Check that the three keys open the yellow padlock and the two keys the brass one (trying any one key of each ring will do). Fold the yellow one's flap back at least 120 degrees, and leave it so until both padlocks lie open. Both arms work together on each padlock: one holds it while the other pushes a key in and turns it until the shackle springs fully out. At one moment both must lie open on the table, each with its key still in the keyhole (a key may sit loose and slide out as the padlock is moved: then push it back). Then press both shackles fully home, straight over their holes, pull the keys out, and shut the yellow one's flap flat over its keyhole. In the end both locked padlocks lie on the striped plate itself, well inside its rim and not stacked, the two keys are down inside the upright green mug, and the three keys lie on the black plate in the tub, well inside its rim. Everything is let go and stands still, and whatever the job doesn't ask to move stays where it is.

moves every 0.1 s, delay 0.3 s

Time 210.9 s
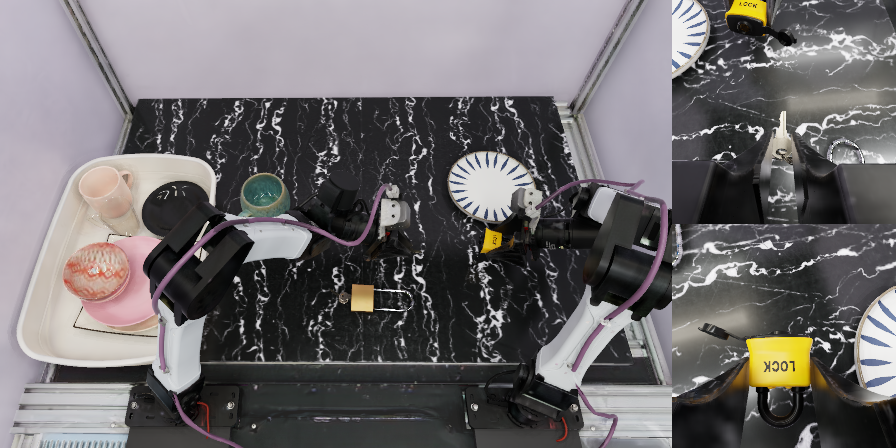C560 R572722368413541528529496596048 L532715359594533492490504401018

R455489494490497502490 L490490484504473500490
R461488498494500502490 L490487486504473497490
R465489499495502502490 L490486487504472496490
R478493499495503502490 L491486489504472494490
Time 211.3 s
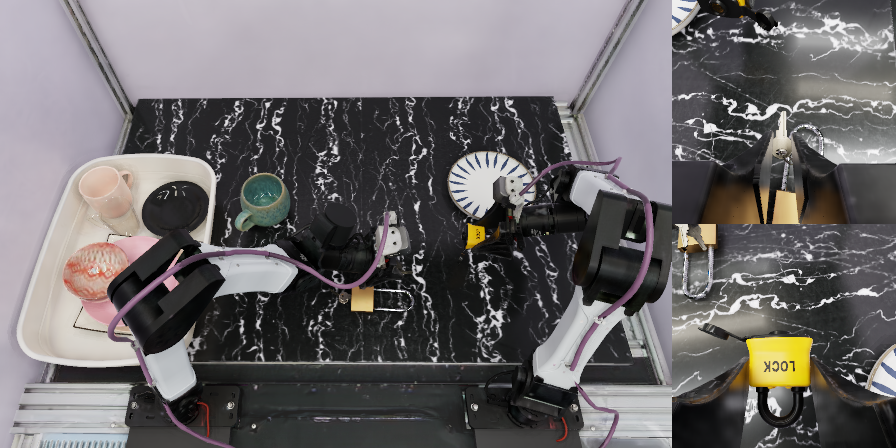C560 R561718367410540515517502599048 L526716347591541509507505400018

R489497499495503501490 L493485491504472492490
R496498498496503501490 L505485501504473491490
R498499496497502501490 L516485510503474490490
R498499494497501501490 L528487522503479491490
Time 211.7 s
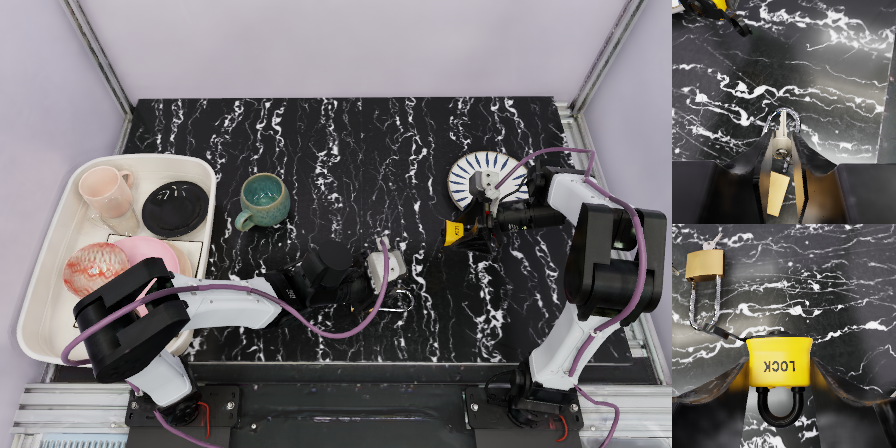C560 R551715368409540513516504599048 L522714338587541526525508404018

R498498494 L534490528502484492490
R498497495 L532488527502488492490
R498498496 L531486524502491492490
R498499496 L529486520502493492490
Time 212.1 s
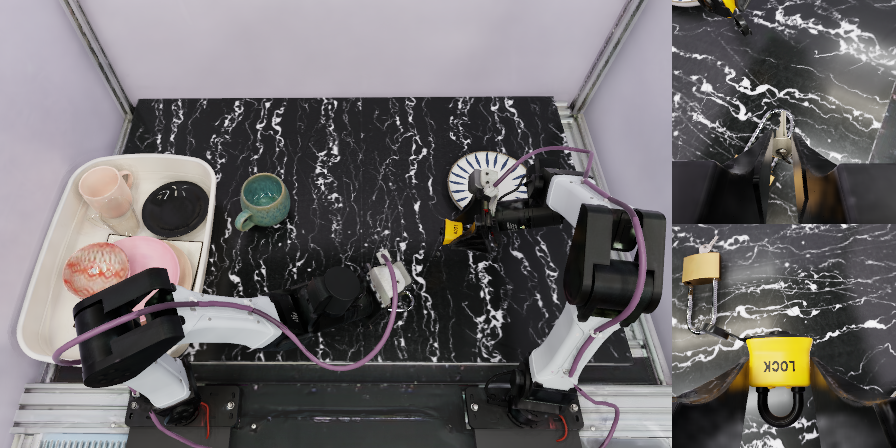C560 R551716369409540514518506598048 L524714337583539541541510409018

R499500497 L529487520502494493490
R499501497 L526490517502495494490
L522491516502495494490
L520491516502495494490
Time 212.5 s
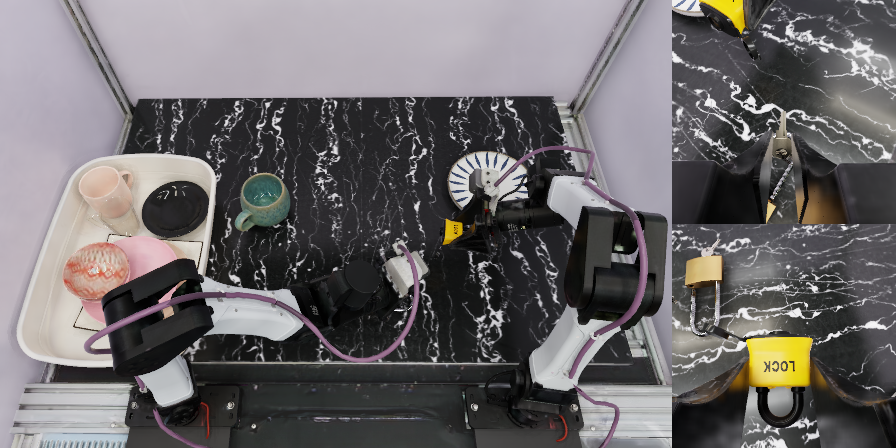C560 R551715368409539515519506598048 L530714341581538545545509411018

L519492516502495494490
L519492516502495494490
L519492517502495494490
L519491517502495494490
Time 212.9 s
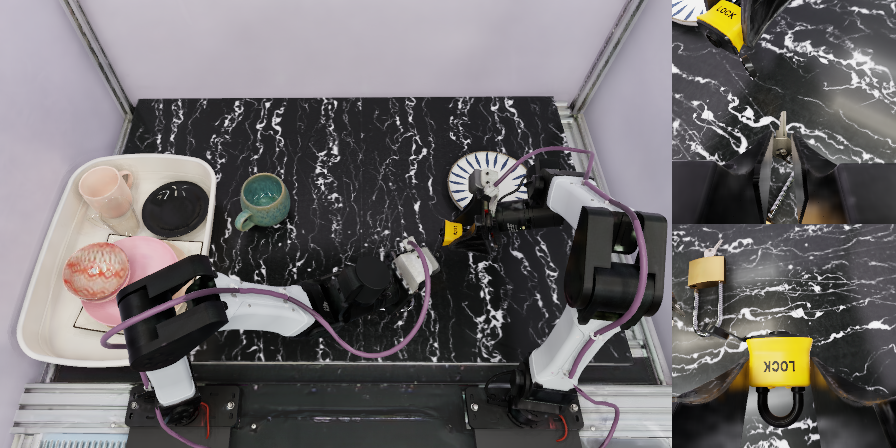C560 R550715368409539514518507598048 L534714342581537545545509411018

L516490516502495494490
L514490514502495494490
L512491512502495494490
L511491512502495495490
